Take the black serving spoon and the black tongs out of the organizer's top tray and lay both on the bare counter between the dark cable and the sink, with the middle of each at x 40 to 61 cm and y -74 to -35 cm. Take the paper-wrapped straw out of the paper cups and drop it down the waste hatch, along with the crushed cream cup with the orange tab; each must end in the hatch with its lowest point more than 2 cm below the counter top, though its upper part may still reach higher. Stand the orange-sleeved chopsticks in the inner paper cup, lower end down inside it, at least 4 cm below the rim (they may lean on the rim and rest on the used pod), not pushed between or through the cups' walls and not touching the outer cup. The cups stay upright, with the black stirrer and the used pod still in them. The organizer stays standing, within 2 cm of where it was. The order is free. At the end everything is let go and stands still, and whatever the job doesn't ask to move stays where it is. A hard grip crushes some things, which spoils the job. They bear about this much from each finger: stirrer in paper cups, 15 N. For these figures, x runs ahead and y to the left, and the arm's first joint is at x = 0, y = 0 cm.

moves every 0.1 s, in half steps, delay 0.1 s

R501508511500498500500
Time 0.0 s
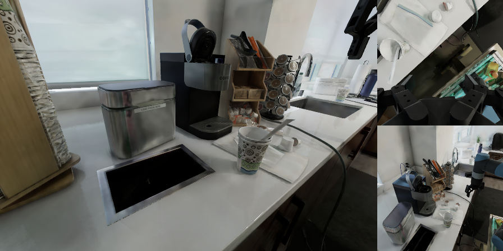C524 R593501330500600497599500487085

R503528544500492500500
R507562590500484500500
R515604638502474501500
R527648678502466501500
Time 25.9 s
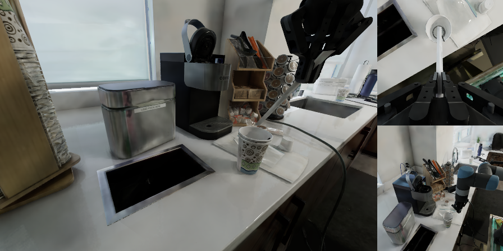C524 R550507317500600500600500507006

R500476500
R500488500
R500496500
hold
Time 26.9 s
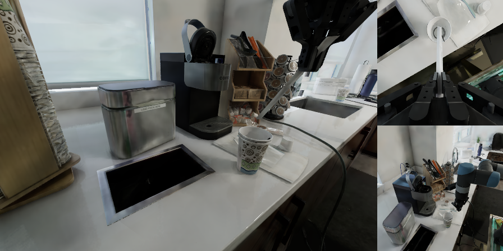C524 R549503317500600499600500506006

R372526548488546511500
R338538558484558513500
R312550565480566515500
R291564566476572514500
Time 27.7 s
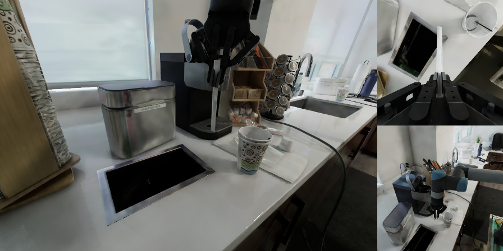C524 R511514330487598488591507458006

R324596531471560505500
R354584522475550503500
R392564513482536503500
R430544508489524501500
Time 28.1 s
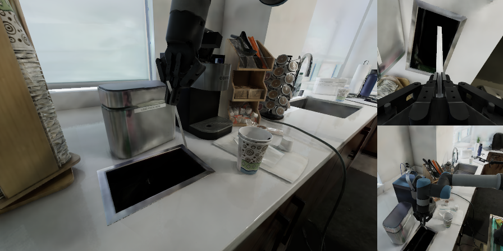C524 R489526335481596480576502436006

R458526505494514501500
R478514502497506500500
R489506501
R494502501
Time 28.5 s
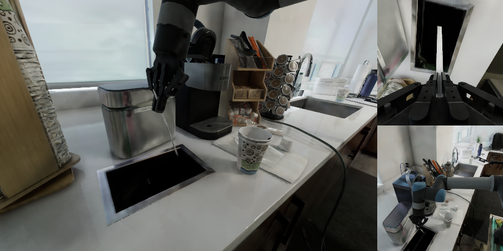C524 R483530335479595478571500430006

R496502499
hold
hold
hold
hold
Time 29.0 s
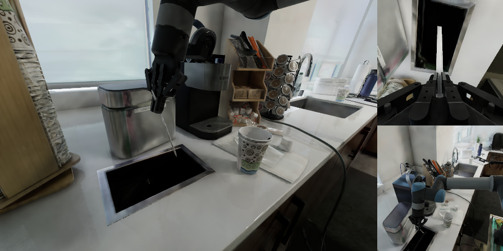C524 R482530335478595478571500430006

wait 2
R502494501500500500539
R502488501500500500539
R502488501500500500539
R502488501500500500539
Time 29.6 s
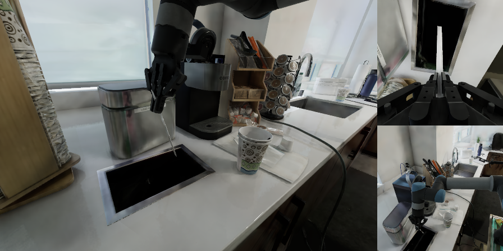C524 R482530335478595478571500430013

R502492501500500500525
R502494501500500500509
R502494501
R502496501
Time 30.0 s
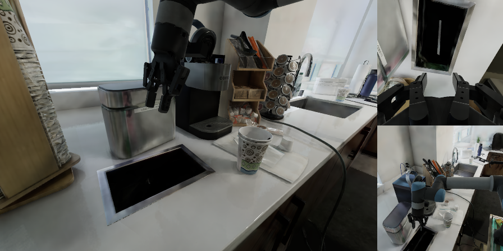C524 R482529335478595478571500430045

R502496501
hold
hold
hold
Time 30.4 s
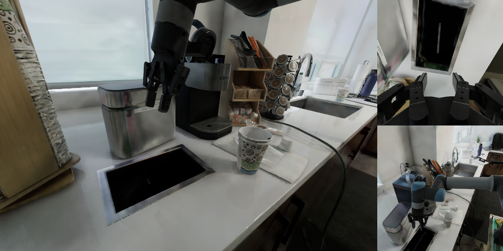C524 R482529335479595478571500430045

R505494504502500501500
R513482516509494502500
R529462534519486505500
R549438554532478508500
R570412576547468509500
R591386594558460508500
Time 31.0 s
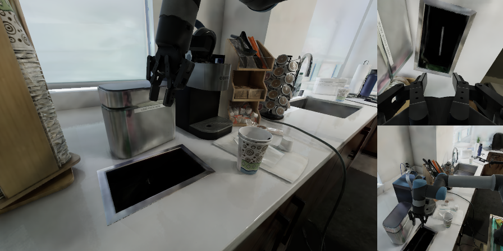C524 R485525339478596483575506434045

R611362607569452504500
R634342615577448500500
R652324617585444493500
R624360589567458493500
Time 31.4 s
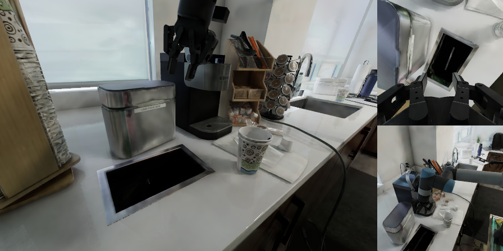C524 R497509351476597505585523453045

R637350584570458487500
R648342578570460479500
R671324575575460473500
R637360556560470476500
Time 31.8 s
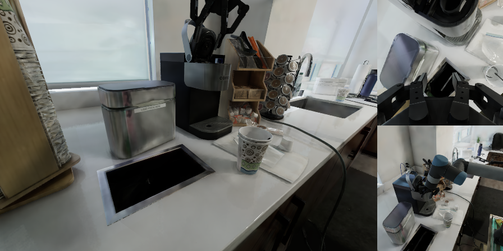C524 R511493361477594526592530475045

R649354548561472472500
R652354537559474468500
R661348529560476463500
R663350520558480459500
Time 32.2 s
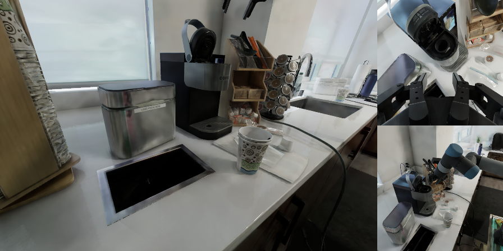C524 R531472369482585550598522498045

R651364510551484462500
R628388503542488467500
R595418499530492475500
R562448499519496482500
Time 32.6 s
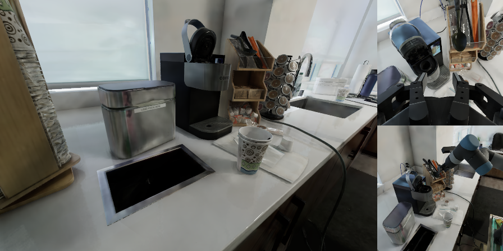C524 R549455371490574567599506508045

R537472499510498490500
R520486501507500495500
R510496500
R504500501
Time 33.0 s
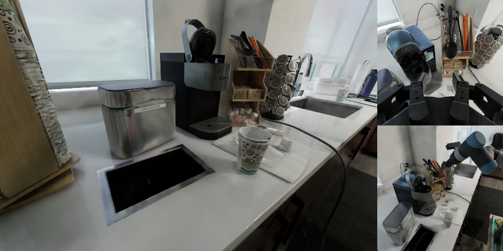C524 R555450370493570571599500510045

hold
hold
hold
hold
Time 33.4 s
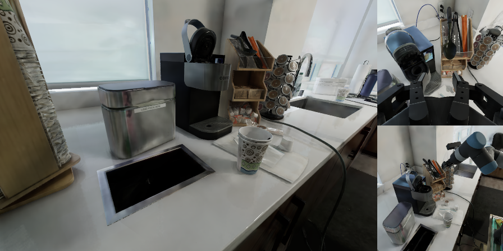C524 R556450371493569572600500510045

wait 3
R496496512
R488490547
R476482601
R466480667
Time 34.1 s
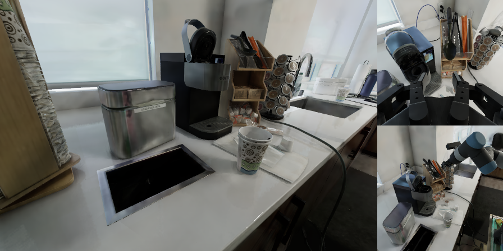C524 R555450372493569572600500510045

R462482733
R470488701
R476500742497500500500
R488518775
